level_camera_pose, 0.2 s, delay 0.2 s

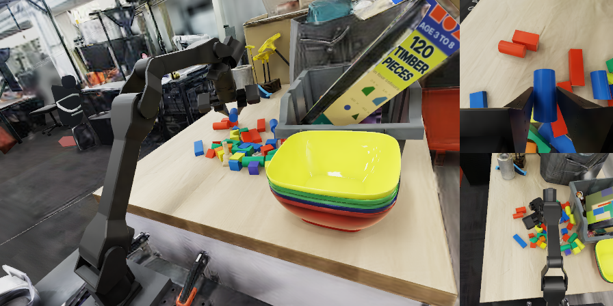R -46 259 772, 1 84 54, 100 2 -5, 25. Camera 353, -10 46 88, 98 21 0
R488565443501584554600502495025

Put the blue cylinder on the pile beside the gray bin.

R493566441502584553600502494014
